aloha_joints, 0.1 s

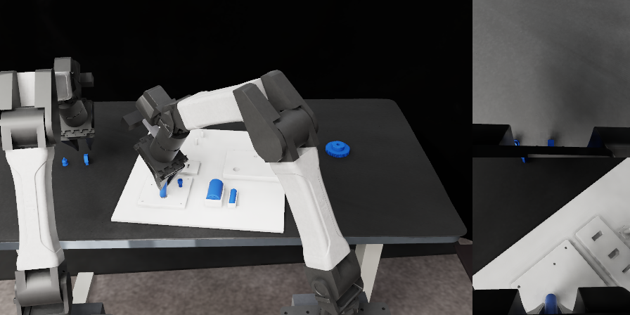R joints 43 118 89 -28 0 0, 351 81 50, 39 37 -84, 69 -73 -1, 13. L joints 5 123 96 -29 0 0, 510 291 52, 56 5 -82, 8 -100 0, 28. Camera -542 -43 776, 81 -4 -59, -5 -100 0
[0.079, 2.150, 1.684, -0.506, 0.000, 0.004, 0.37, 0.753, 2.059, 1.555, -0.496, -0.008, -0.002, 0.18]

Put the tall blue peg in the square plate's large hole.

[0.078, 2.206, 1.682, -0.495, -0.003, -0.003, 0.37, 0.751, 2.070, 1.565, -0.510, -0.008, 0.005, 0.00]
